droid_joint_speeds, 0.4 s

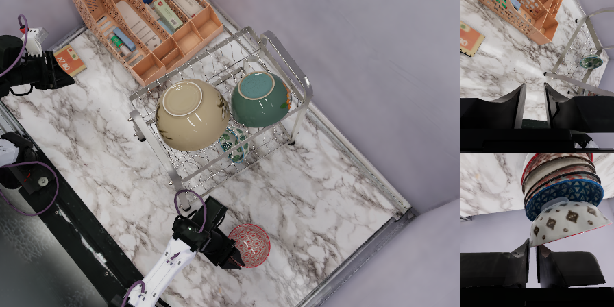R joints 13 83 62 -61 32 -84, 279 -356 159, 23 -48 -85, 97 14 19, 8. L joints 20 52 59 -50 19 -29, 250 324 241, 75 -5 -65, 42 -73 54, 35. Camera 222 -401 1592, 16 19 -97, 75 -66 0

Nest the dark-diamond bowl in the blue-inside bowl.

[0.00, 0.04, -0.25, 0.26, 0.00, 0.01, 1.00, 0.00, 0.00, 0.00, 0.00, 0.00, 0.00, 0.58]
